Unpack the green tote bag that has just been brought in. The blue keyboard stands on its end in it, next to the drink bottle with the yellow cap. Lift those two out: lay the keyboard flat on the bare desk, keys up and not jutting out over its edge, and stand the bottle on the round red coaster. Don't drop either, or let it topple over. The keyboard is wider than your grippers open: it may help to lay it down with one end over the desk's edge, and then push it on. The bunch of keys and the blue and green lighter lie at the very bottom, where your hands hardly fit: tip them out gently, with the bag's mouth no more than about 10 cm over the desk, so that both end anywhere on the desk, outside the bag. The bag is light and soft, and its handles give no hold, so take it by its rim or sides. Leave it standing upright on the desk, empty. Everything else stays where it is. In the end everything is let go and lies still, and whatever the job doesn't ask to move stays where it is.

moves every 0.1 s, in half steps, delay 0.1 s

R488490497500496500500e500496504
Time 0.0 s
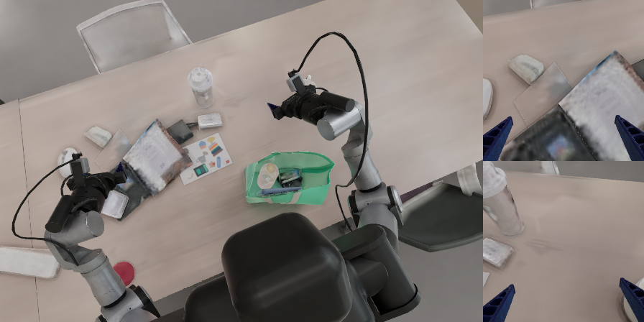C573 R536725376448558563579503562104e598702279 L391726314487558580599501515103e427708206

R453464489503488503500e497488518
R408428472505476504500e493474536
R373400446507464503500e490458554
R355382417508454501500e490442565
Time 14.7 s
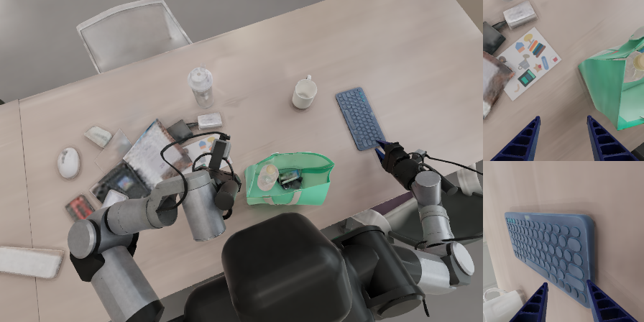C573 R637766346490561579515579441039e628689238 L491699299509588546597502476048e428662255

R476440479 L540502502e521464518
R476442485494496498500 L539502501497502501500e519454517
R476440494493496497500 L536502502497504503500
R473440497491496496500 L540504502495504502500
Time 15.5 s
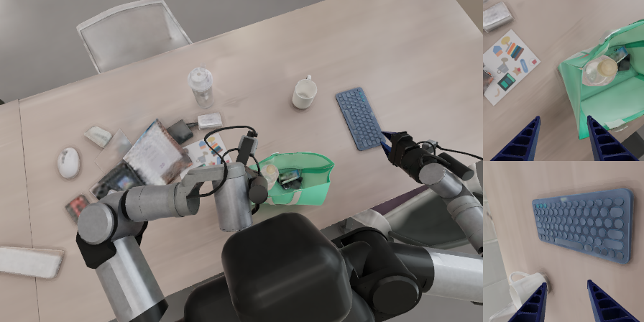C573 R631744345490565575516575436041e638659238 L505700300511590542596501472048e437651261

R486468498491498496500 L526502500497502501500e519468506
R484468497493496497500e491442522 L523502501e516462504
R485450500490500498500 L530502506497502501500
R477444508489498495500 L537504500496504500500
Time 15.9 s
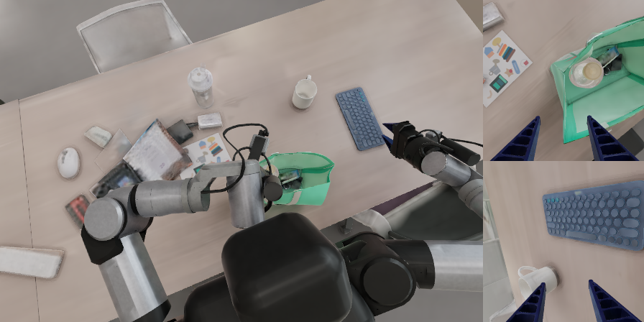C573 R627730348491570571518572432044e637639247 L513701300511591540595501470048e443645263

R487466499491498496500 L523502501
R490474498493498497500e490470504 L522502500497502501500e518476503
R494472499494500498500 L522502500e519474502
R493472501495498496500 L518500503
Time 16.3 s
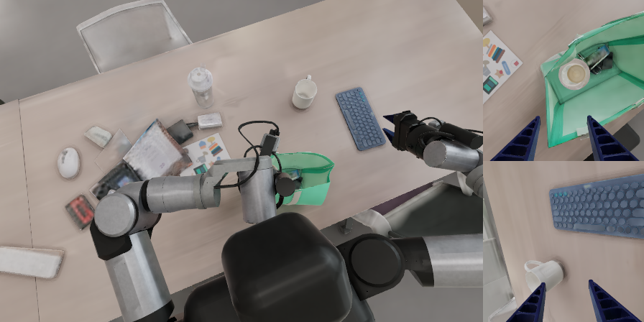C573 R623721350492573568519568429044e634628251 L519701300512592537595500468048e448643265

R494480498495498496500 L515502500498500499500
R497486497 L513502501
R498490495496500498500 L511500500
R500492496 L509500499497502501500e509486499
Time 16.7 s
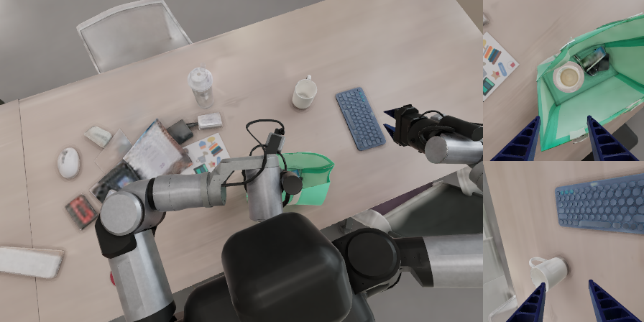C573 R622716351492574567520567428044e633624251 L522701300512592537595500468048e451642265

R500492496494498498500 L506500501e507484499
R500492496 L506500502
R503490499 L506502501
R504496495 L506502501
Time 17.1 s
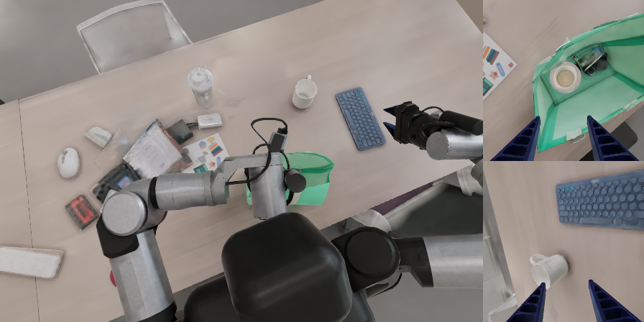C573 R620713352492575565520565427044e632623251 L523701300512593536595500467048e453640265

R505502493
R505506493
R505506493
R505506493
R505506493
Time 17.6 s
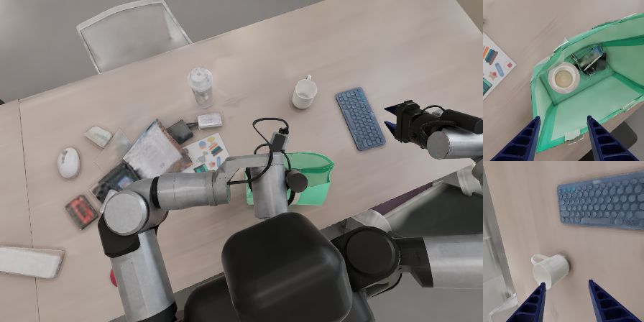C573 R620713352492576565520565427044e632623251 L524701300512593536595500467048e453640266

R504504495
R502502496
hold
hold
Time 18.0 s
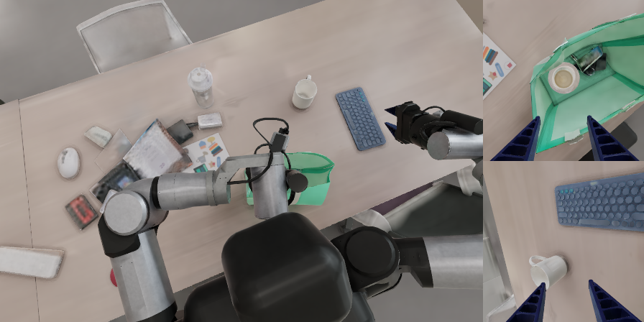C573 R621713351492576565521565426044e632623251 L524701300512593536595500467048e453640266

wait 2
L504526510
L507552520
L505564519
L506562522
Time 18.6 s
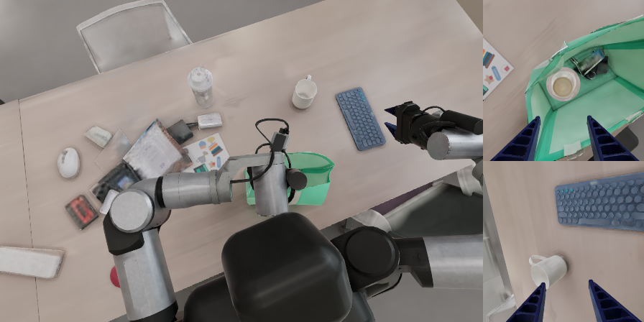C573 R621713351492576565521564426044e632623251 L525708303512592536595500468048e454644266

L507558520
L505556519
L503552519
L502550516
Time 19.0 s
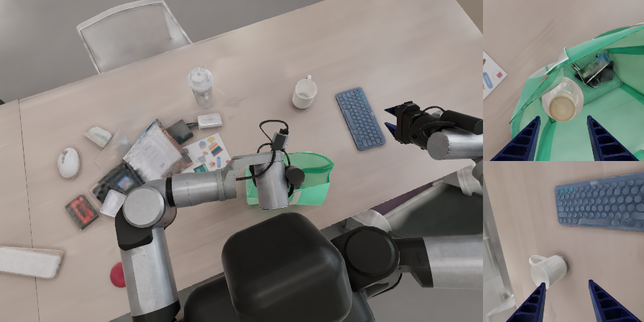C573 R621713351492576565521564426044e632623251 L527720308512592536595500467048e457650267

L501528509500500500460
L499508502500500500460
L500500500500500500466
L500500500500500500471
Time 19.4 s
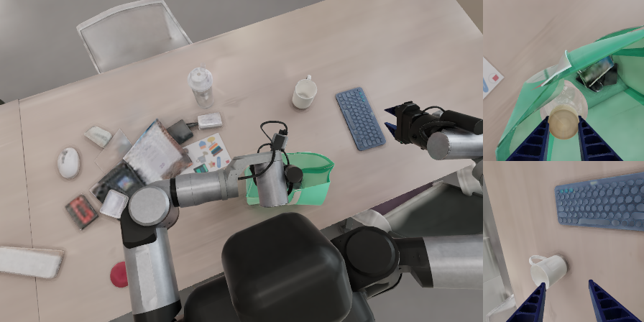C573 R621713351492576565521564426044e632623251 L527725309512593536595500468029e458653268

L499500502500500500471
L499500502500500500471
L503462499
L508424497500502500490
L508394501503508493490
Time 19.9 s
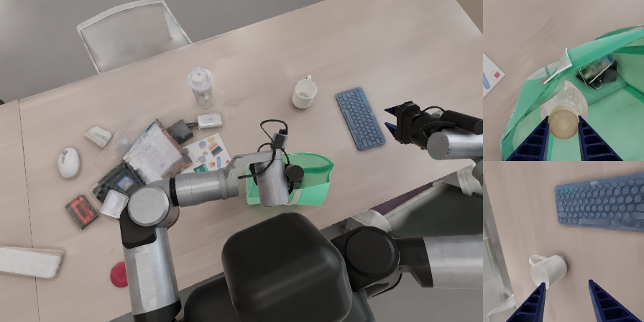C573 R621713351492576565521564426044e632623251 L527720308512593535595500467029e457651267

L502390501505512487490
L498386499506516485490
L500384496504520484490
L496384498504516484490
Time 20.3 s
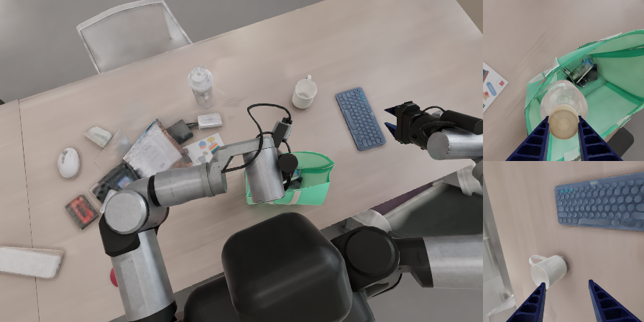C573 R621713351492576565521564426044e632623251 L527698308523591535590493458029e452642266

L494384499505512487490e477476488
L489384500505508489490e488470488
L488384497502506490490
L483384499502504494490
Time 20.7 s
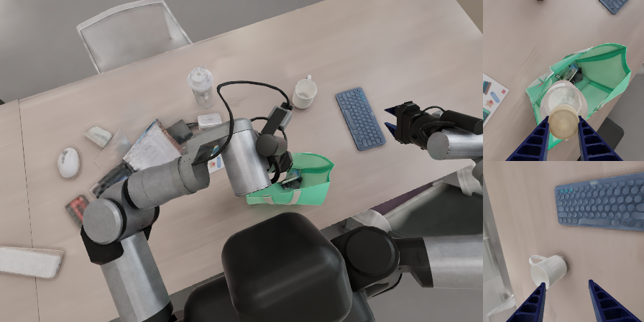C573 R621713351492576565521564426044e632623251 L525676307533588534586487450029e448635263

L482384501
L490430502
L501474503
hold
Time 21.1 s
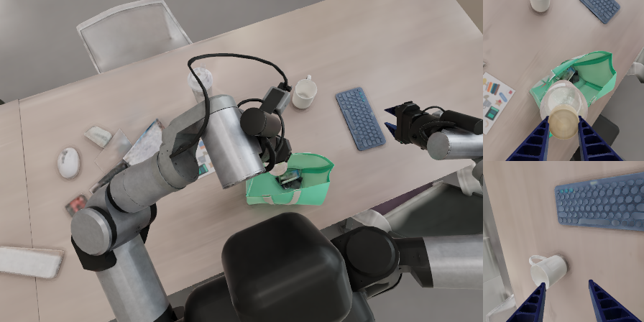C573 R621713351492576565521564426044e632623251 L522659307535587534585486449029e449627260

L501496498
L501496498
L501496498
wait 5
R477496497494494499500 L473500491
R455492494488488502500 L446502479500498504490
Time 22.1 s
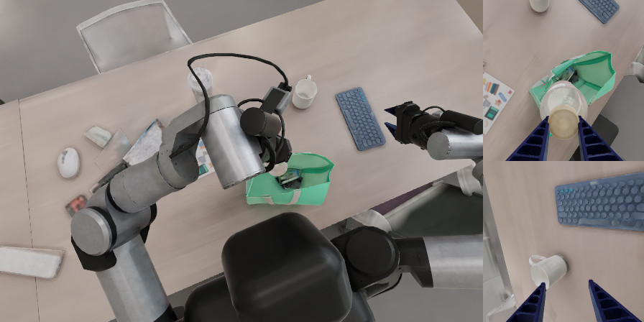C573 R620713351492577564521564426044e632622251 L521658306535587534585486449029e447627260

R443488495488486502500 L434506476499496506490
R445486496488486502500 L437506473498496506490
R443488495487484501500 L437506475498496506490e449486467
R444486498488486503500 L436504477499496506490e449480461
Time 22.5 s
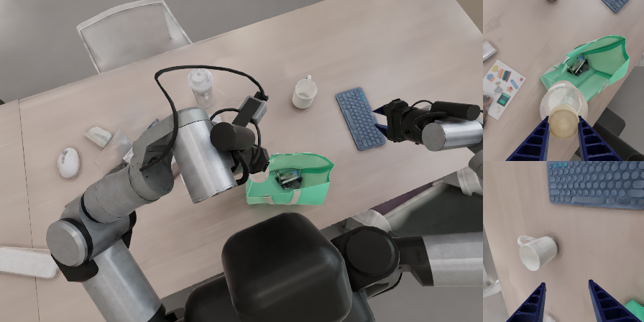C573 R609712349486583554529556422044e631622253 L508658301531589534586489451029e438627256

R446484499488486503500 L435506479499496506490
R447486497488486502500 L437508475498496506490
R444484498490486502500 L437512473498496506490
R445486496488486502500 L440512472499496506490e455488453
